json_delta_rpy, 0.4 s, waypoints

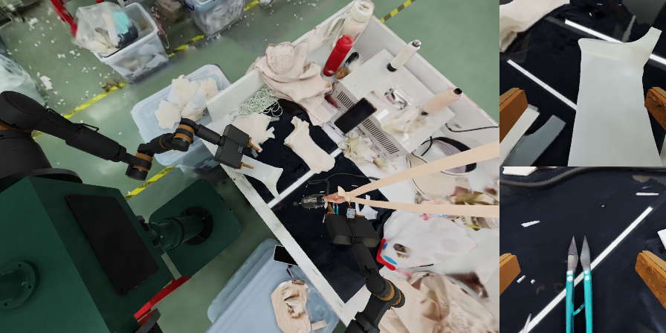R 644 -358 494, 49 51 -71, 72 -69 0, 72. L 501 6 511, 46 -67 -58, -83 -57 0, 72. Camera 368 -141 1228, 14 17 -98, 79 -62 0

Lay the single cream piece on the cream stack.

{"right": {"position": {"x": 0.0, "y": 0.1, "z": 0.0}, "grip": 0.99}, "left": {"position": {"x": 2.5, "y": -4.1, "z": -17.4}, "rotation": {"roll": -0.1, "pitch": -0.1, "yaw": 0.3}}}
